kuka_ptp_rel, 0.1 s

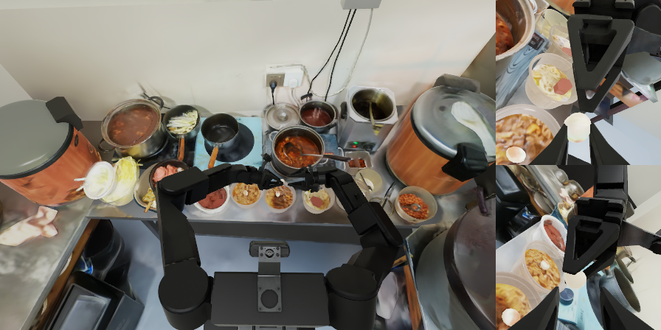R joints -42 33 46 -68 31 36 -66, 481 -111 224, -4 99 -13, 64 12 76, 35. L joints 69 -19 -105 62 109 -39 -17, 476 -69 214, -5 -94 -35, -77 -19 60, 17. Camera -86 38 1331, 50 2 -87, 2 -100 -1

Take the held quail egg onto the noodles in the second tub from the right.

R: PTP_REL {A1 -0.30, A2 -0.03, A3 0.47, A4 0.26, A5 0.69, A6 -0.11, A7 -0.49}
R: GRIP(36.3)
L: GRIP(14.9)
